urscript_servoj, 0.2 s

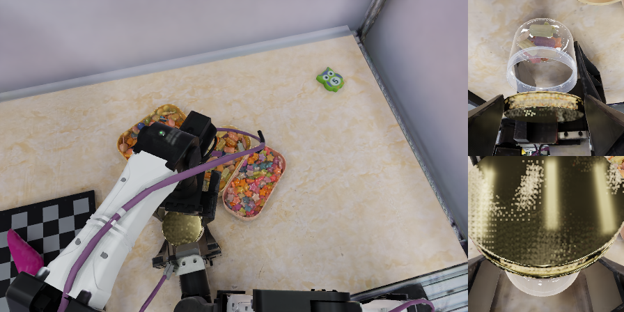R joints 74 135 58 72 75 4, 273 74 28, 100 0 -4, 0 -100 2, 82. L joints -38 126 116 -84 -1 -18, 292 67 100, -7 6 -100, -35 -93 -3, 84. Camera 152 0 740, 36 -10 -93, -24 -97 1
servoj([1.2967, 2.3549, 1.0147, 1.2493, 1.3020, 0.0612]) # right
rq_move(12) # right
servoj([-0.6629, 2.2071, 2.0294, -1.4745, -0.0111, -0.3122]) # left
rq_move(6) # left

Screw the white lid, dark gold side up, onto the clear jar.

rq_move(53) # right
servoj([-0.6410, 2.1972, 2.0249, -1.4712, -0.0118, -0.2900]) # left
rq_move(48) # left
